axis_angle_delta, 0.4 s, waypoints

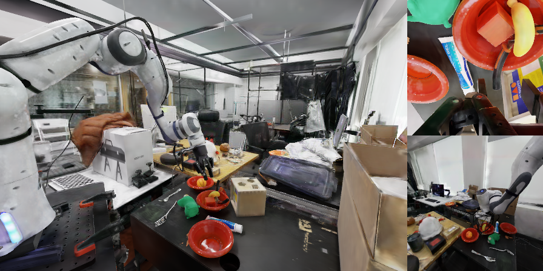R 647 60 176, 6 -42 -90, 97 25 -5, 43. Camera 179 -564 558, 56 80 -20, 82 -57 0

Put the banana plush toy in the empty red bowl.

position: 3.8 2.2 -6.1; rotation: -0.41 -0.30 -0.86 10.2; gripper: 4.4
